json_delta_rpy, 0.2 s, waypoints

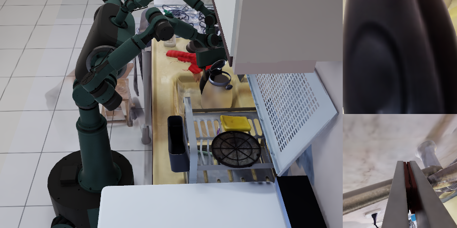R 840 -55 270, 77 46 -44, -38 -23 -90, 0. L 674 42 59, 8 -24 -97, 93 36 -2, 79. Base. Head 20 49. Camera 368 -1680 1270, 4 76 -64, 100 -6 0

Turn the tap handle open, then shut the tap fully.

{"right": {"position": {"x": -6.5, "y": 0.2, "z": -2.3}, "rotation": {"roll": -0.1, "pitch": 0.4, "yaw": 0.1}}, "left": {"position": {"x": 0.1, "y": 0.0, "z": 0.0}, "rotation": {"roll": 0.1, "pitch": 0.0, "yaw": 0.0}, "grip": 0.93}, "base": {"forward": 0.0, "left": 0.0, "turn_left": -0.1}, "head": {"pan": 0.0, "tilt": 0.1}}
